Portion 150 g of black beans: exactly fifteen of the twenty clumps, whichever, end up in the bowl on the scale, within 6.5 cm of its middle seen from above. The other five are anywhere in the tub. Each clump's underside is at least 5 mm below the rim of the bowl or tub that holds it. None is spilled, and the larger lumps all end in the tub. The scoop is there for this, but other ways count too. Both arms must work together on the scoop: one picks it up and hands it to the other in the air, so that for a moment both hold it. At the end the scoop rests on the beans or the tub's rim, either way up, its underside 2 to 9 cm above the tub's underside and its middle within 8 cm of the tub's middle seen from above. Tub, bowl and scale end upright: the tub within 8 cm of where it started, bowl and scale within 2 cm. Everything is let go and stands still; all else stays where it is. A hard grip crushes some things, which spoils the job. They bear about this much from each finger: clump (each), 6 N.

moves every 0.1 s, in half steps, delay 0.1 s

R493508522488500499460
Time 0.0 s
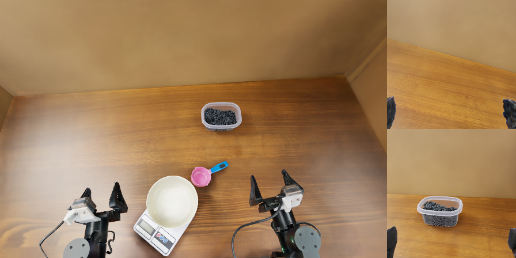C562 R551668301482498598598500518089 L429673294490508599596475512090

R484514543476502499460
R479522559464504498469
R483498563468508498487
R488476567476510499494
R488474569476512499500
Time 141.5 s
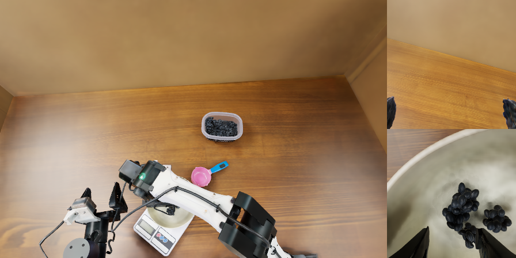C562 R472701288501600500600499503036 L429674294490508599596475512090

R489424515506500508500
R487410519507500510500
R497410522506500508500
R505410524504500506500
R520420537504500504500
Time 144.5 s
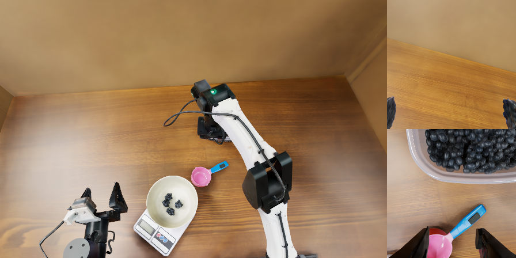C562 R515691342506600504600494494036 L429674294490508599596475512090

R553510557504496496500
R550516543502496496500
R542512530500496496500
R531510528
R520508529506496498500
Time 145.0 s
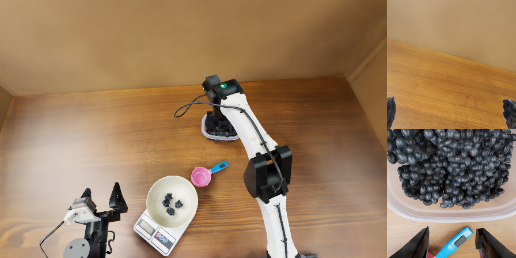C562 R522696349507600503600493493036 L429674294490508599596475512090

R516508529508496498500
R517506527508498498500
R521512517
R523516515502498498500
R525520513
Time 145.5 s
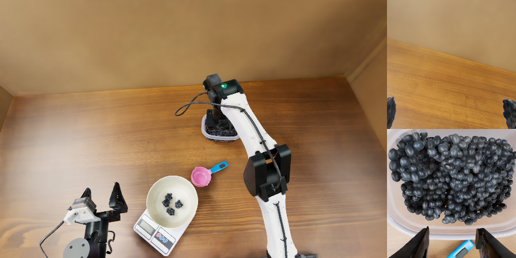C562 R522698353506600508600495494036 L429674294490508599596475512090

R523516511
R522510509
R518508507
R518506507
R518504509
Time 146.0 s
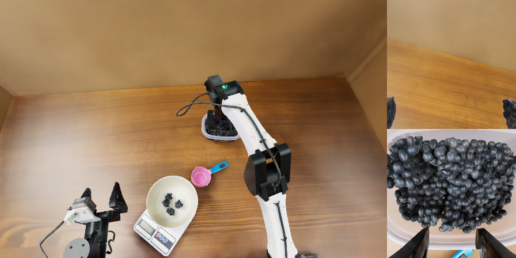C562 R523700354506600508600495494036 L429674294490508599596475512090

R516504507
R510502505
R504498504
R500494502
R500496502
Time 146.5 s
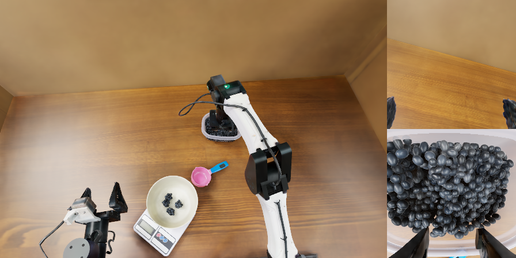C562 R525701355507600507600493495036 L429674294490508599596475512090

R500496502
R498496502
R498496502
R498496502
R498496502
R498496502
R498496502
R498496502
R500496502
R500496502
R500496502
R498496502
R500496502
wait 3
R504508496498500498495
R508520492496500498495
R508530494
